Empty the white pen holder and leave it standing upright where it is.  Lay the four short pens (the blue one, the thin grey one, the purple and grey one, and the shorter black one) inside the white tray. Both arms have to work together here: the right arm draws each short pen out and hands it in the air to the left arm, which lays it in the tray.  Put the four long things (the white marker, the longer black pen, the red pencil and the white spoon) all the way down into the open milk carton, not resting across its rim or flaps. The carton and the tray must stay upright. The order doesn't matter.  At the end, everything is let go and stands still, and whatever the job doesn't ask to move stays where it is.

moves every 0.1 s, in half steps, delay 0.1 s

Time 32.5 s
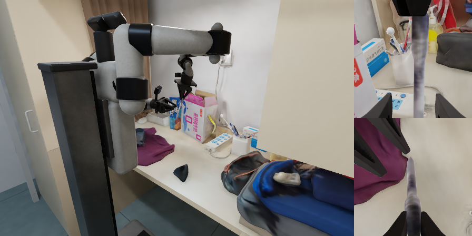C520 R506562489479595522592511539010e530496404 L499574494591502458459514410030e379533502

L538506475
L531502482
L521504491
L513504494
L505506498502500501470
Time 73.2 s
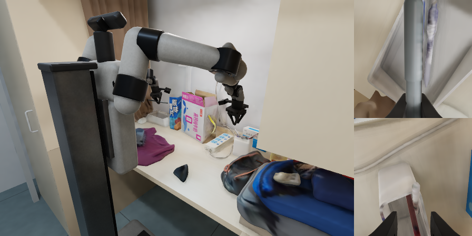C520 R577591476509598517580483558023e535509394 L466593585516596522484525404008e404518510

L496498505
L498498506
hold
hold
hold
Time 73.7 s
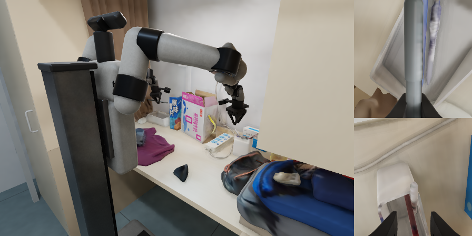C520 R578591476509598517580482558023e535509395 L465593586516596523485525404008e404518510

hold
R501514503503502499500 L504526502499502513506
R502526505 L506552502497504524500
R498542504503502499500 L519576495494506530500
R500550506 L526590489494508532500
R500544506 L527588487492506514500
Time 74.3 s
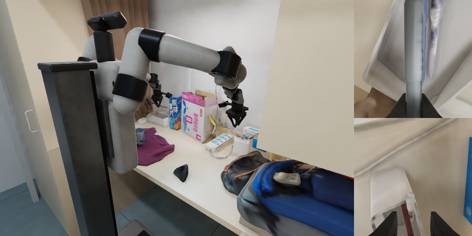C520 R579596478511598519580480557023e536512396 L464603588499598522479521405008e415523510

R500534504 L529576488491504494500
R500522504 L516560498496502483500
R500514504 L506556502497498480500
R499506502 L504550500495498476500
L503544499494498478500
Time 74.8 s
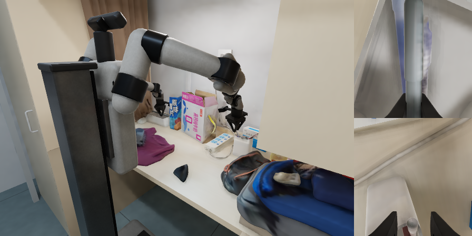C520 R579602479511598519580480557023e536516398 L469620587507598516478518404008e424533508

R500502500500500500495 L505528498496500483500
R500502500500500500495 L504518500498498488500
R500502500500500500491 L507506499500500494514
R500502500500500500492 L502500501502500496510
R500500500500500500493 L503500499501500498505
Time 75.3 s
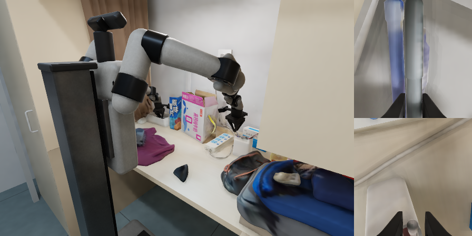C520 R579603479511598519580480557013e536516398 L470625587518597514480517403015e423538508

R500500500500500500495
R500500500500500500495 L506498500
R500500500500500500495 L506498500
R500500500500500500495
R500500500500500500495
R500500500500500500506
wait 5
R497494503500500500490 L495470496504498502500
R496486505 L490438494506496502500
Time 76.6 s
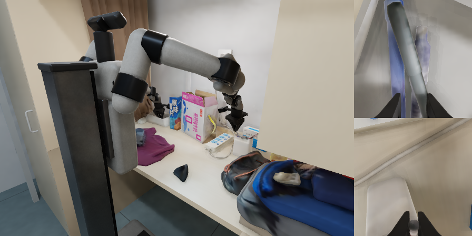C520 R579603479511598519580480557006e536516398 L470625586518597514480517404018e421536508

R488460514 L475396498510494502500
R479438520 L458368507515490500500
R468408532 L443386475508494497500
R460398534 L436414446502498494500
R458396535 L425434424497500490506
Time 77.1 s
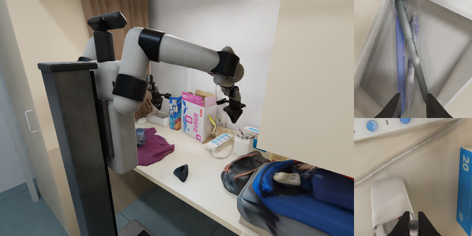C520 R576590483513597519580479556006e535510398 L466601579521596520482523404018e401520509

R455396536500498504495 L421444414496500490506
R439418527506490513495 L428448412494502487507
R428436518511484520495 L446444415495504481500
R416464500516476530495 L468450414493506475505
R415482487520472536495 L481460414489508474500
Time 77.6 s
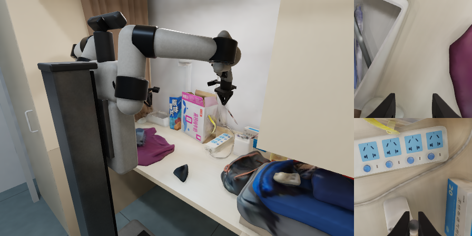C520 R561568492502596527576481562006e533501397 L453589555535593513481521404026e377503498

R411496481521470539495 L506468416487510469500
R409500480520470541495 L525472417486512464500
R405494483523470539495 L546478417482514458500
R405492483521468539495 L560488416479516455500
R405494485521468539495 L566494417479516455500
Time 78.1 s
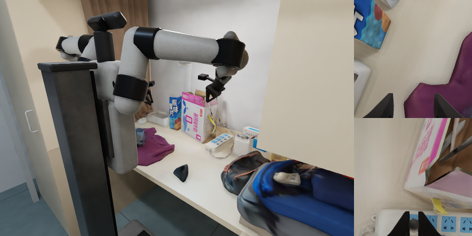C520 R538565491463582543560487579006e534504385 L461580534565576496474517405028e369498490

R406492486520468541495 L570494412478516454500
R405492485520466541495 L575492412478518452500
R405492485521466539495 L577494410478518452500
R413494486519470534495 L576496414478518452500
R423492488516474530495 L574496418478518454500
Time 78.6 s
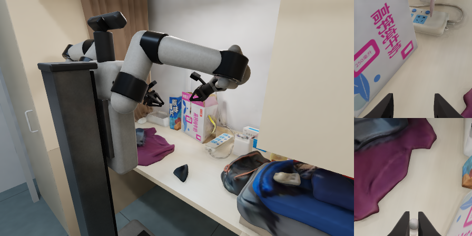C520 R518562489430558542542485590006e536511382 L479576514587543475466515407028e371506495

R443492492511482522495 L563498429480516459500
R461492495507486516495e503530503 L560492438485514464500
R481494494503492508495e502520501 L541498458490510477500
R485498494500496504495 L526500474493506484500
R490500494 L510502491499502493500
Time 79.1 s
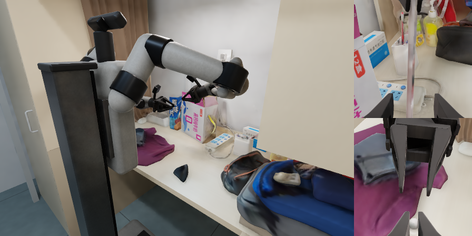C520 R507561489417542538533481593006e537519383 L495573496591505459458513410028e380525502

R493498495 L500506500
R495498496 L498504504
R495498496 L498504504
R495498496 L497504503
R497498497 L498504504
L499504502
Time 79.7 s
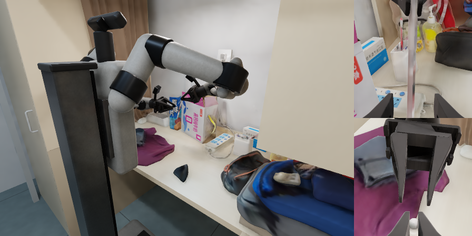C520 R505561489417541537532481593006e537519383 L496574495591503458458513410028e381527502

hold
hold
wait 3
L513500494
L526500489502500501500
L541498480
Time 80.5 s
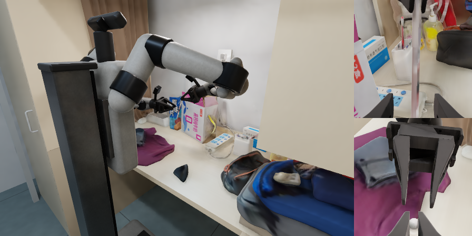C520 R505561488417541536532482593006e537519383 L497574495591503459459514410028e381528503

L547496476503502499500
L541494478
L534496486
L521498491
L513498494
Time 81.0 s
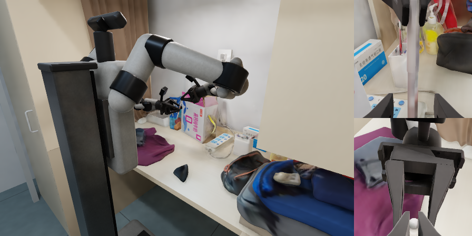C520 R505561488417541536532482593006e537519383 L506575491591504458458514410028e386533504

L508498497500500500471
L505498498500500500471
L503498499500500500485
L503498499500502500495
L503498499500500500495
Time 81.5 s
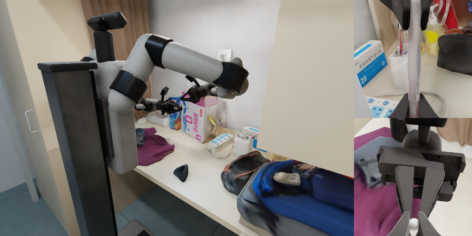C520 R505561488417541536532482593006e537519383 L507575490591504458458514410005e387533504

L502498501500500500495
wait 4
R499500502500500500516
R500502500500500500516
R500500500500500500513
hold
hold
hold
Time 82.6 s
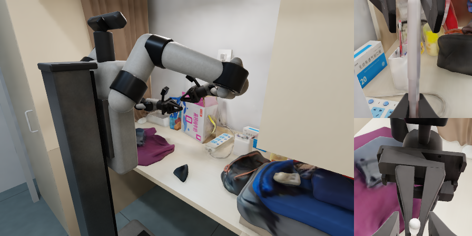C520 R505561488417541536532482593020e537518383 L507575490591504458458515410005e387533504

hold
R505496498 L494506504
R511492494 L489510506
R526484483499500497500 L473518519503498503495
R545478475498500495500 L456526528501498507495
R577486469490504477500 L436526556507490525495
R607498466483510461500 L421518572514486540495
R624508460480512453500 L415502582518484546495
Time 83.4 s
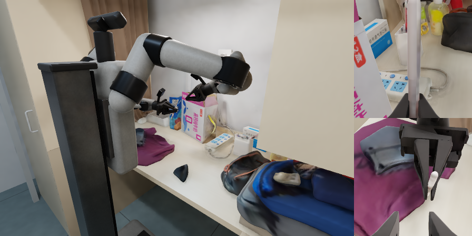C520 R515559482420550534531485594020e536514379 L498580499591516463461513409005e382527503

R627512459479512451500 L416496585520482547495
R625516458477512450500 L413502581519480549495
R624512460477512450500 L414502579517482548495
R624510460478512452500 L416498580518482546495
R622510459478512452500 L416498578518482546495
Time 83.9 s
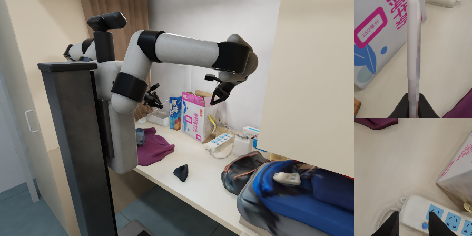C520 R546564472453584527535489593020e534505376 L476582521579559484470514406005e372505495

R623516462478512454500 L419498577518484546495
R622516465479510455500 L420496580520484547495
R619522473482508460500 L429498584519484544495
R615524477483508463500 L437502587517484544495
R617528478484508465500 L460510589515486538495
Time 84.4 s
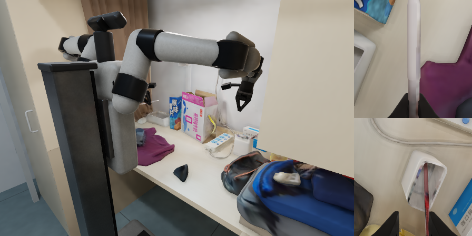C520 R575568463489598514540492591020e534504378 L456582540552586504478518404005e370497491

R613532481484506465500 L484514586511490531495
R601542485486506471500 L511522589510492523495
R585548491490504477500 L528528591507494520495
R551550501496500488500 L552536590502498516495
R524550505 L563544588501498513495
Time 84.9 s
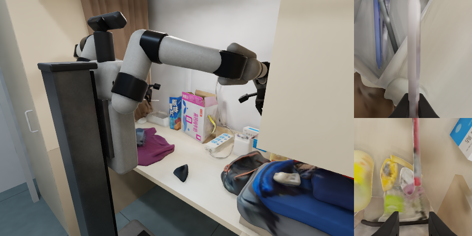C520 R604576456518598499544492589020e537510388 L452585566525595520484525404005e381504500

R508536507 L566540576501498509495
R506522507 L561538563499500508495
R506508507 L544528541
R504500506 L532518522501502503495
R503500503 L517512505
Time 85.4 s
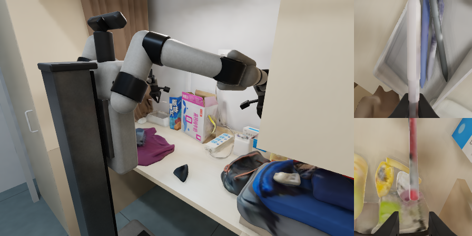C520 R607583457519598499544492589020e538514391 L465592587516596523485525404005e404517510

R503500503 L504506500
R503500503 L499504497
R503500503 L498504499
L501504498
L499504497
